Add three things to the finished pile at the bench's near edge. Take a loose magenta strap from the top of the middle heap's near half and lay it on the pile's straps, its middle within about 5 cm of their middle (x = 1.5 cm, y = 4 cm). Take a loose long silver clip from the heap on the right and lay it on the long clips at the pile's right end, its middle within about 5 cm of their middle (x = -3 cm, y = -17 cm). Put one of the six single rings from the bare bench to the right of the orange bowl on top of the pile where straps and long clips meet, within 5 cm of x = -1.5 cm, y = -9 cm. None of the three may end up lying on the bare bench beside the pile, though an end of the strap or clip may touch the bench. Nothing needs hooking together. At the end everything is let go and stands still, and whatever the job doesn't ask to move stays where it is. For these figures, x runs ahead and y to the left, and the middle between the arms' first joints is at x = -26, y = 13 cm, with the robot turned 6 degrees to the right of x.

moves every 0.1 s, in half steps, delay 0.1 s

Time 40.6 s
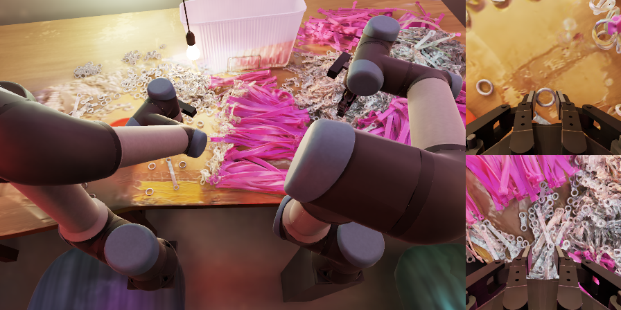C559 R580683396500600500560500580030 L441723389500600499585500447026

L512452500
L512448500
L514446500
L514444500
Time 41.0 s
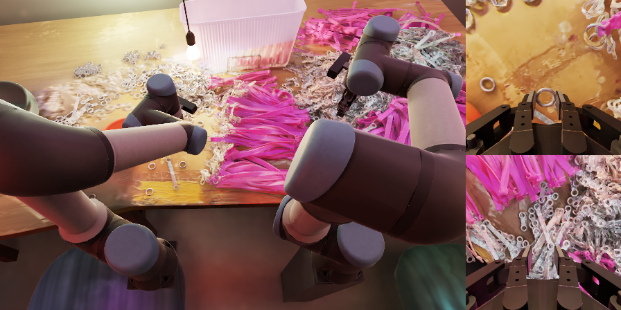C559 R580683396500600499560500580030 L442719389500600499585500447026

L512450500
L509462501
L506472501
L503482502
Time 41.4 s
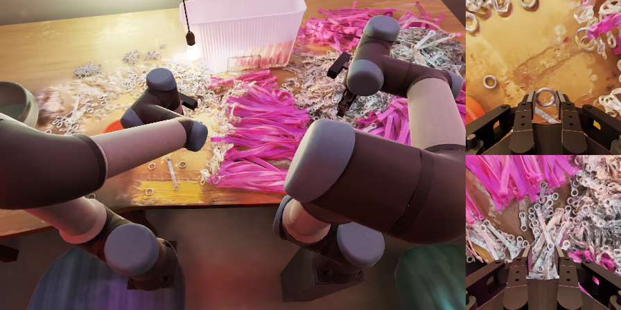C559 R580683396500600499560500580030 L444713389500600499585500447026

L503488502
L502490504
L502492504
L501494503
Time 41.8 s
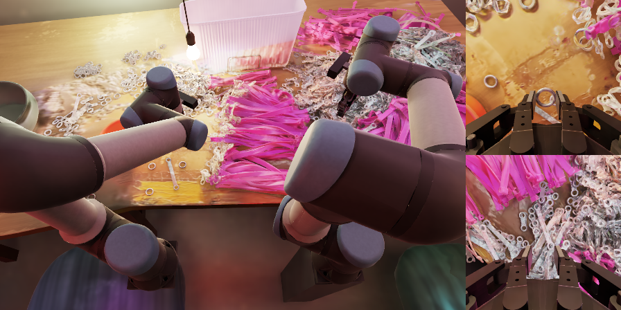C559 R580683396500600499560500580030 L444712389500600499585500447026

L501494503
hold
hold
hold
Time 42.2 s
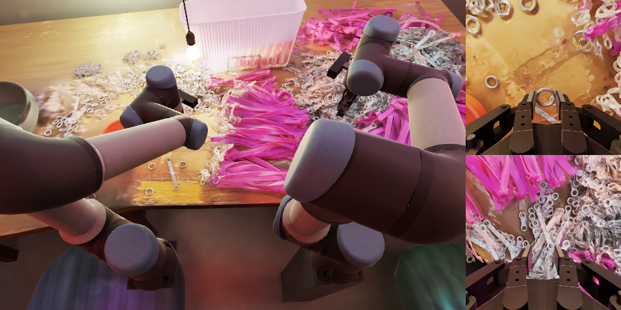C559 R580683396500600499560500580030 L444711389500600500585500447026

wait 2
L527502503498506499490
L600502506496528491490
L705502503491556480490
L820502482484588469490
L784502479486578473490
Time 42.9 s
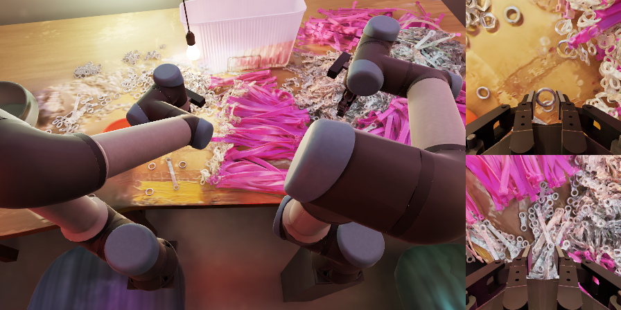C559 R580683396500600499560500580030 L454711390504600498579496439026

L717502477489558479490
L762502442485572474490
L699502449488554481490
L777504404484576473490
